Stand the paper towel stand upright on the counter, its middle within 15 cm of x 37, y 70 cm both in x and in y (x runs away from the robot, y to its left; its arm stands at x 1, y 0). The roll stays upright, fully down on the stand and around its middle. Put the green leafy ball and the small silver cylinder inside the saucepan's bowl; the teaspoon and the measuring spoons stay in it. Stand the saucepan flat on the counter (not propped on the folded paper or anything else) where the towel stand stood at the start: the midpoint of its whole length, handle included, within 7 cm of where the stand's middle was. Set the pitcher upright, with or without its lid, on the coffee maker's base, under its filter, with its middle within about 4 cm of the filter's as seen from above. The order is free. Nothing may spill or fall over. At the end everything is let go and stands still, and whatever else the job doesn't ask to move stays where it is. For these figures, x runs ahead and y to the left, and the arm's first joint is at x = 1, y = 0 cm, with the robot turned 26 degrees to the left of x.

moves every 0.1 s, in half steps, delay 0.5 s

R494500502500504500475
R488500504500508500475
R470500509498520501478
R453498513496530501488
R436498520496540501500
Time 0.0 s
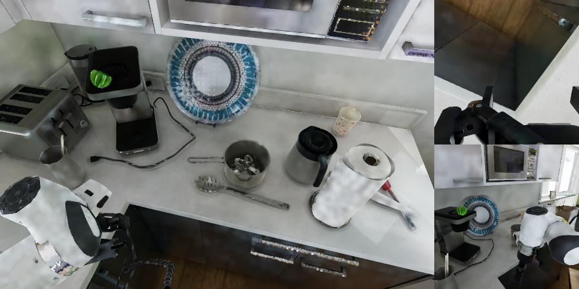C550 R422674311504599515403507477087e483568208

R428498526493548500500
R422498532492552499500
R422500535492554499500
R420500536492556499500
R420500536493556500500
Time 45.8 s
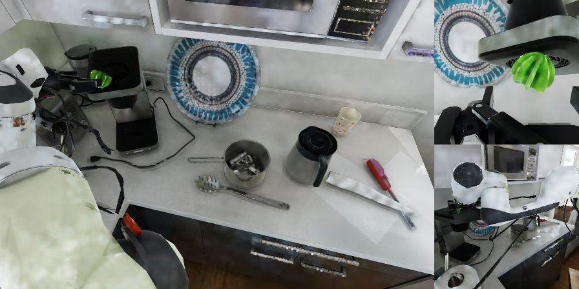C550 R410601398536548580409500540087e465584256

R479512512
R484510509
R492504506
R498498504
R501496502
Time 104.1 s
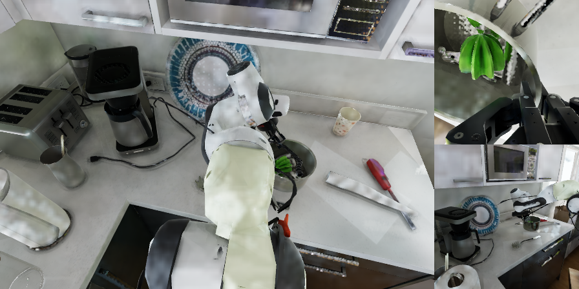C550 R560665384547588495466523591012e503592270

R556494434497520500490
R563494429497524500490
R547496438498520501490
R551496437498522501490
R554496438498522501490
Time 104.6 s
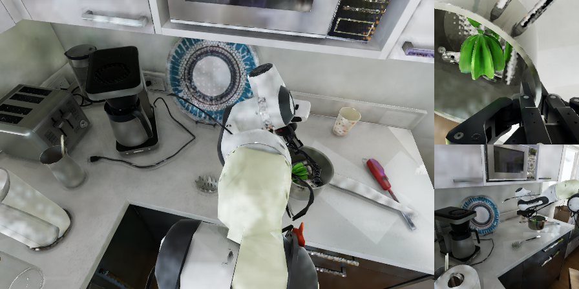C550 R573665376546588491475523594012e506591268

R565496435498524501490
R550496446497520500490
R554496448497522500490
R558498450497524500490
R568498450498526501490
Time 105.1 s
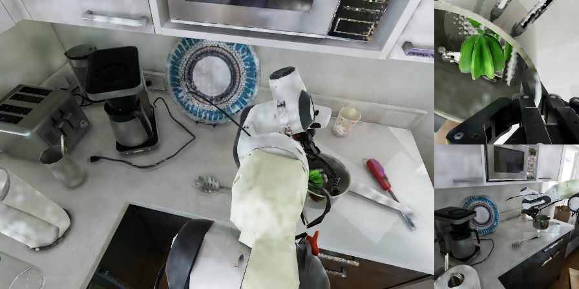C550 R585665368545588486484523596012e510591267

R554500462498522501490
R562504466497524500490
R566510466497524500490
R574514466497526500490
R576528469497526500490
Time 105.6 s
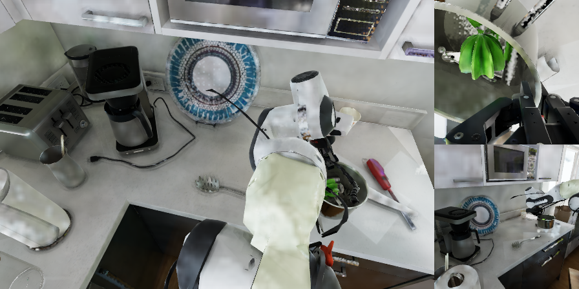C550 R597664359543588481495523597012e513592266

R571536472497524500490
R554536479497520500490
R534540489497516500490
R515538494499514498490
R506534498499510498490
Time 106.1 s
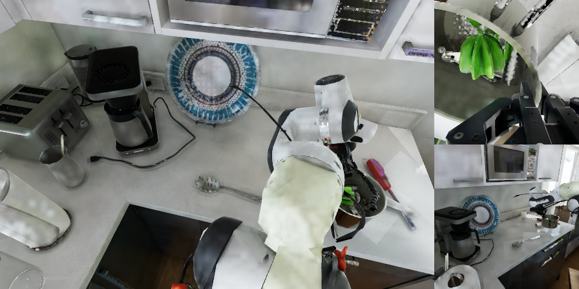C550 R611666352540588476506523597012e519596268

R502526499499508498490
R502522499499506498490
R503518500500506497490
R503518500500506497490
R503518500500506497490
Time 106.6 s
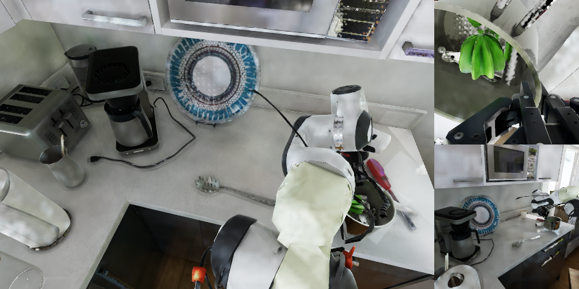C550 R618674350538588472513524596012e523602271

R502514499
R502514499
R502512499
R500510497
R500506497
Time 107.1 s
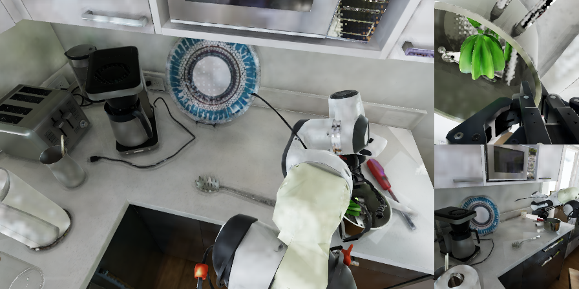C550 R618678350537588472514525596012e524603272

R500504497
R501502494
R501500494
R501500494
R499502496
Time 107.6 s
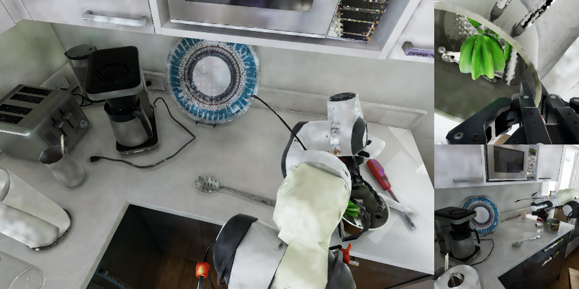C550 R618680350537588472514525596012e524604272

hold
R496502501
R496502501
hold
hold
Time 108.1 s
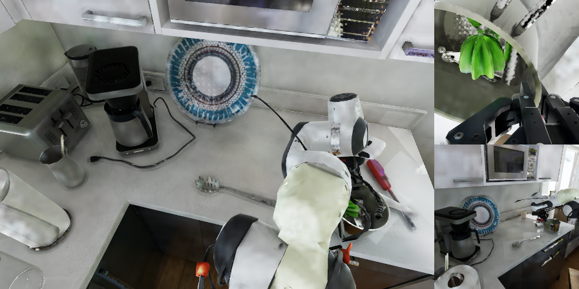C550 R619680350538588471516524596012e524604272

hold
hold
hold
hold
hold
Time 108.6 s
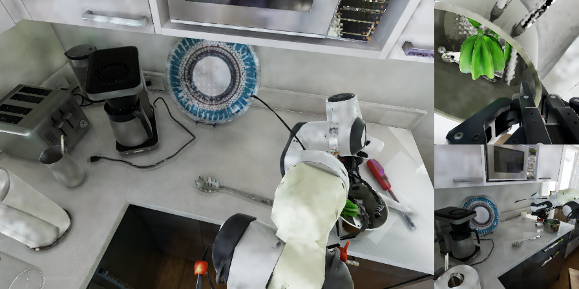C550 R619680350538588471517525595012e524604273

R499504498
R499510498
R499514498
R499518498
R499518498
R499518498
R499518498501498502524
R499518498501498502524
R499516498501498502524
R496516501501500502515
R494508499501500502506
R496502501
hold
R496498501
R497498500
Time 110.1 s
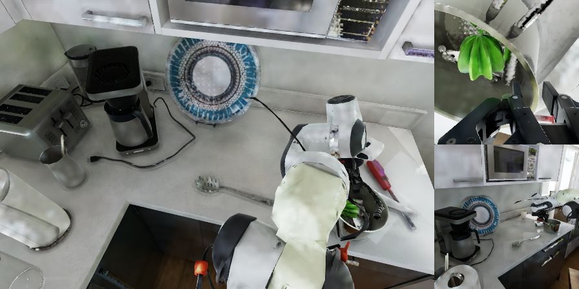C550 R619682350538588471516524596036e524604272

hold
hold
hold
R497496502
R496490505
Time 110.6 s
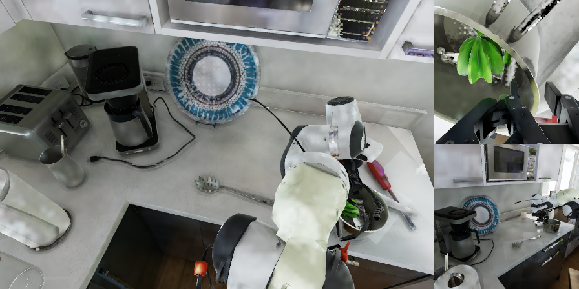C550 R619682349538588471516524596036e524604272

R487468509
R476450512
R459422504
R442402494
R432398479
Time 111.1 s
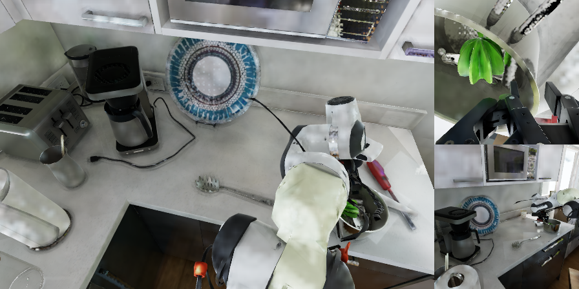C550 R618682350538588472516524596036e523603272

R424402465
R437428459496502501500
R450450457493502500500
R470476465493502500500
R484492474494502499500
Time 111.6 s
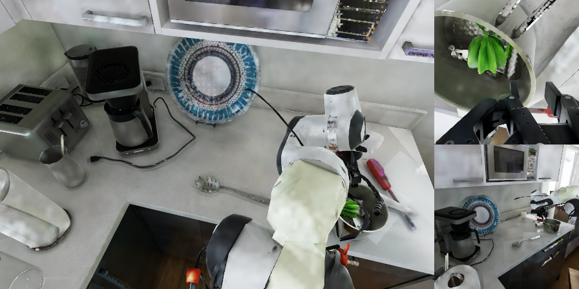C550 R612669351538589474515522596036e520598269

R495500482493502497500
R499500488495502496500
R501498492495502496500
R504496495495502496500
R504494495
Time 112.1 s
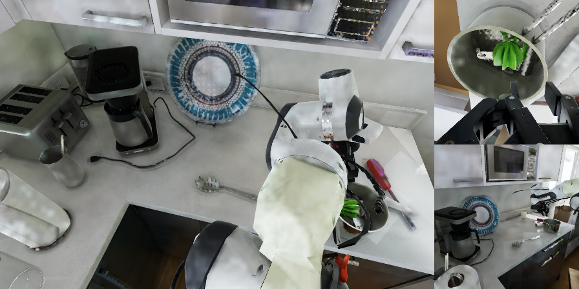C550 R603659347537589474515522596036e515590264

R504494495
R505494497
R504496499
R506496501
R504498502
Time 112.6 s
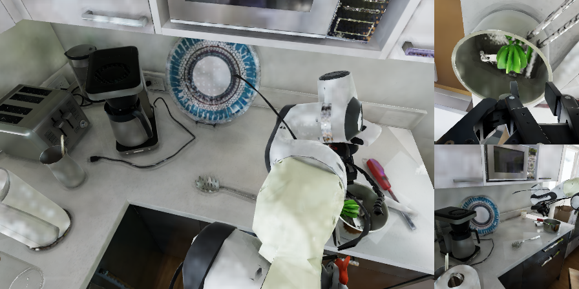C550 R603660346537589472515523596036e514589263

R503498505
R503500505
R501502504
R502504503
R502504503
